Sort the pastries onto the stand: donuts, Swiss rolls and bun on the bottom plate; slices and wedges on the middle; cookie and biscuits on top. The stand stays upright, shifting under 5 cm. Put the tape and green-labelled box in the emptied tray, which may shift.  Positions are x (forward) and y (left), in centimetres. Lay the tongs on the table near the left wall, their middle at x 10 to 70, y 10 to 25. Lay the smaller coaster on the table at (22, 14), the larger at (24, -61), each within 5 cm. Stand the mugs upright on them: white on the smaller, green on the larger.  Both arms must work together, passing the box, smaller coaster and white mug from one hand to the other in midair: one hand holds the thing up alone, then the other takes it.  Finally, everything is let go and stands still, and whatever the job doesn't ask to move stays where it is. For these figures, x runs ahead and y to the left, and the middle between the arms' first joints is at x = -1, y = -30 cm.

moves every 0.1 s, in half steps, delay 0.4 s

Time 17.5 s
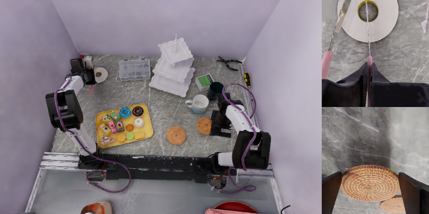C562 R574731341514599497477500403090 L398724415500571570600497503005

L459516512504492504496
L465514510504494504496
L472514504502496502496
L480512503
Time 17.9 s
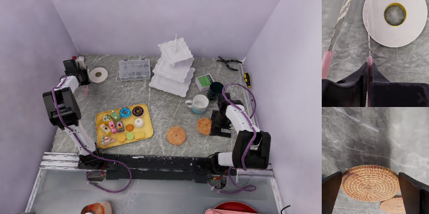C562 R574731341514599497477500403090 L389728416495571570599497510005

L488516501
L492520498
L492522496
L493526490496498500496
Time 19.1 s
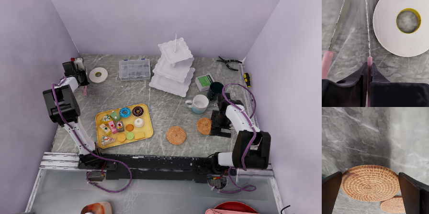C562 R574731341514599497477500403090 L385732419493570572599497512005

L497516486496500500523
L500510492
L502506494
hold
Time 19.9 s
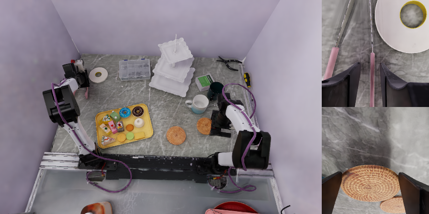C562 R574731341514599497477500403090 L385735417493571570599497513030

hold
L504494492494500498500
L505486486490500497500
L507456488492498496500
L506422496496498496500
L502412506
L519392517514496491500
L539386520521496483500
L543396520521496481500
L565410516521498475505
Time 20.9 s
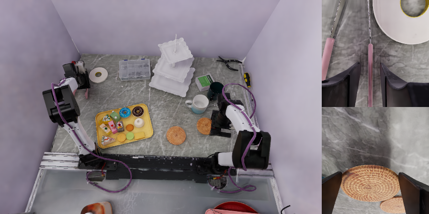C562 R574731341514599497477500403090 L385734414495576565599496513030

L587426509518500469505
L606438500518502465500
L590452495514502469500
L588458489512502469500
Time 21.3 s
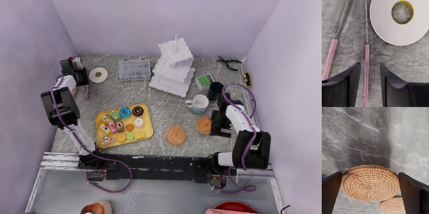C562 R574731341514599497477500403090 L388726415497572569598489515031

L586456491512502467500
L597458482512502463500
L586454489512502469500
L587452487512504467506
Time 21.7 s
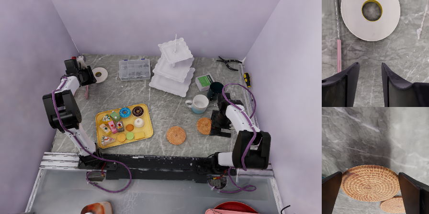C562 R574731341514599497477500403090 L401723414507570571596476514034

L587452485512502465506
L597456474510504461500
L583456479508504467500
L583452477508504467500
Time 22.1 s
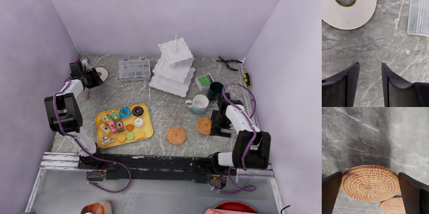C562 R574731341514599497477500403090 L412723410517568571592463513036

L583454473508504465500
L594458462506504462500
L577458474506504468500
L577454476508504467506
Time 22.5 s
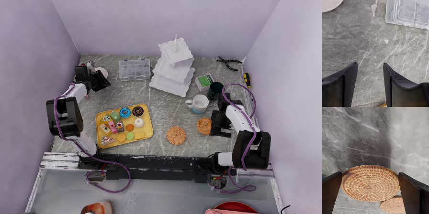C562 R574731341514599497477500403090 L423722405527565571586450513040

L579454475508504467506
L590456463506504464500
L600454458506506462500
L596450458506506462500
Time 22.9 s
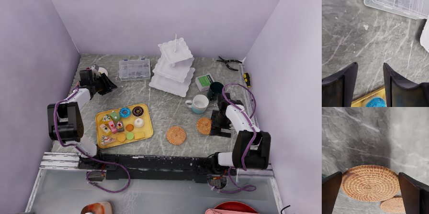C562 R574731341514599497477500403090 L434721400537561570578439512041

L592452459506506464500
L572454472506506470500
R488492493496496504500 L572454466506506470505
R477486485492492506500 L572456460504506468505
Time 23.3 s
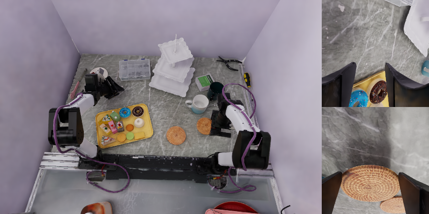C562 R574731341514599497477500403090 L447721392546556568569429512045

R467478478489488511500 L581456447502508464500
R467482476489488511500 L568456458504508470500
R451470479487482513500 L568452462506508468500
R439460484489476513500 L570452462506508468500
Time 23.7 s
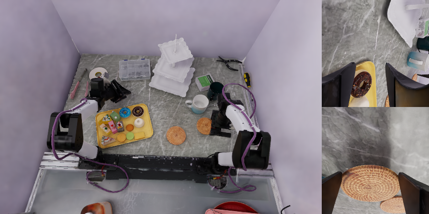C562 R574731341513599497477500403090 L456719386554551567560421512049

R427446490489468515500 L581452453506510464500
R424452496489466513500 L589450451504512462500
R428460498487466511500 L587446453504512460500
R428466500486466509500 L588446457504510460500
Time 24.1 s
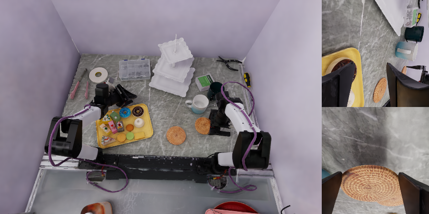C562 R568727341510599496485497401090 L466718378562545564550414511049

R446476495488474509500 L566450470506508468500
R442480501488472507500 L564452470504506468500
R438486508488470507500 L562458466500504468500
R425486516488466505500 L570466456496506464500
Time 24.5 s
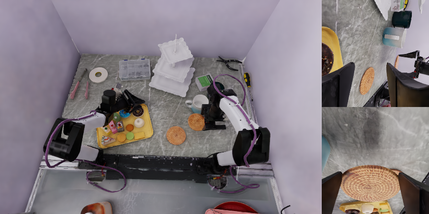C562 R557719345506600496502496400090 L479716369573536558537408510049

R440492509490472505500 L556472463496506470500
R440494505490474505500 L550474465494504472500
R442496503490476503500 L546474465494504474500
R436496508490476503500 L548480459495504476500
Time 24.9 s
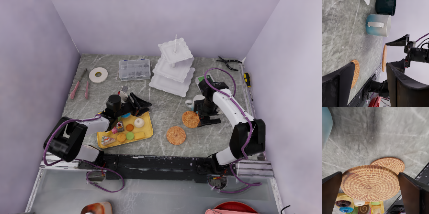C562 R548717350505600495517494402090 L490712361581526553525404508049

R440500505492478502500 L546486457493506478500
R458500496492482502500 L533484474495502482500
R469498492492486502500 L523484485497500486500
R475498489492490502500 L517486489497500488500
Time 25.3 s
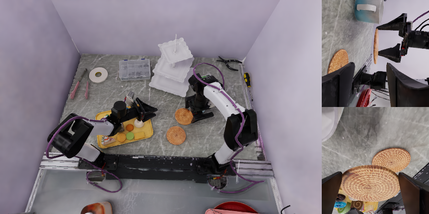C562 R539716354505600494529493405090 L498712353586520547516402512049

R477500489492490502500 L513494487498500492500
R477502487492492500500 L511498485498500494500
R479500485492492500500 L511498487498500496500
R479500487494492500500 L511498487498502496500
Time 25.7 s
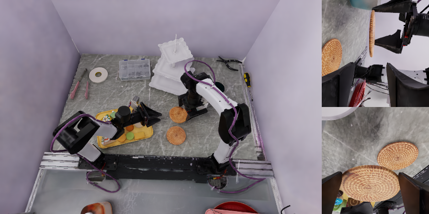C562 R534716357504600494536493407090 L502712349588517543512402514049

R481500487494494500500 L511500489
R483500487494494500500 L511500489498502496500
R487500487494494500500 L510498493
R491498484494496500500 L508494498
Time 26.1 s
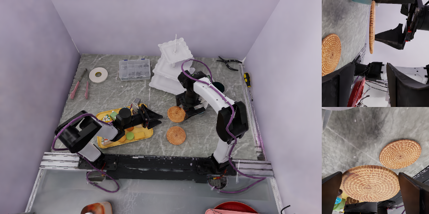C562 R531717357504600494538493408090 L503713346589517542511402516049

R493498482494496500500 L504492502
R495498482494496500500 L504492502
R495498482494498500500 L504492500
R495498484494498500500 L504492500
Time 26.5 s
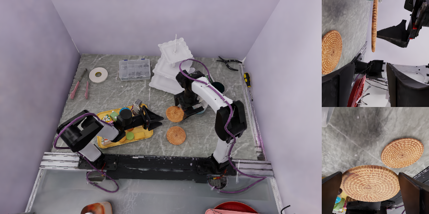C562 R530717358504600494540493408090 L504714345590518540512402517049

R495498490 L504494500
R498500494 L504496500
L502498502
hold
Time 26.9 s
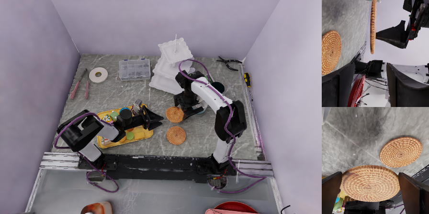C562 R529717356505600492541491409090 L504714345590517540511402516049

hold
hold
hold
hold
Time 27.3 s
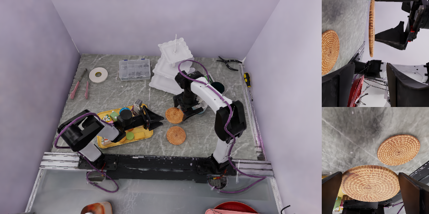C562 R529716356504600491541490409090 L504713344590516540510402517049

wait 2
L506500504
L512500505502502502500
L525502511502504502500
L533500514504506500500
L533496516504506500500
L531496514504506500500
L527490512506506498500
L529490512506506500500
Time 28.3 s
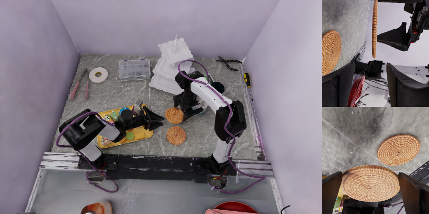C562 R529716356504600491541490409090 L506715345590518540511402518049

L527494510506506500500
L523490509506506500500
L523494509506506500500
L523496509506506500500
